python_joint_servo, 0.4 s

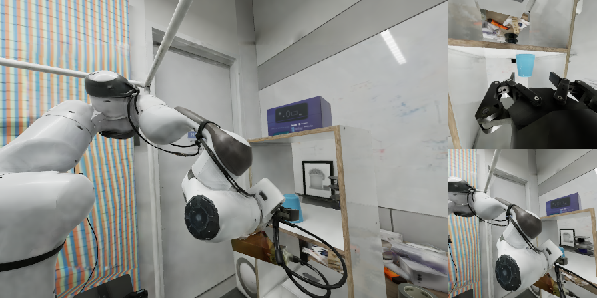R joints 65 42 -87 -150 141 99 -132, 581 -109 61, 92 29 -27, -30 95 -1, 88. Camera 153 -453 247, 56 83 4, 83 -56 -7
arm.servo_j([1.131, 0.728, -1.521, -2.611, 2.462, 1.735, -2.306])
arm.gripper.move(0.088)

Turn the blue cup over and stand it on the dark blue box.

arm.servo_j([1.065, 0.710, -1.483, -2.573, 2.486, 1.692, -2.321])
